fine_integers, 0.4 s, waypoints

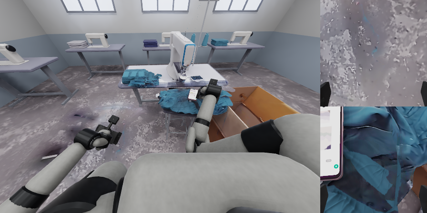R 579 -280 93, 65 -33 -68, -45 -89 0, 89. L 341 367 0, 54 19 -82, -23 -91 -36, 89. Base. Camera 67 60 520, 70 0 -71, 0 -100 0
57924,-28038,9346,26486,-6260,11515,8901,34085,36713,28,-27122,4622,-7516,8894,0,0,0

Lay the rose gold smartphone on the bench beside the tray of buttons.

57931,-28032,9369,26476,-6244,11527,8901,34094,36724,44,-27118,4615,-7506,8894,1939,459,211
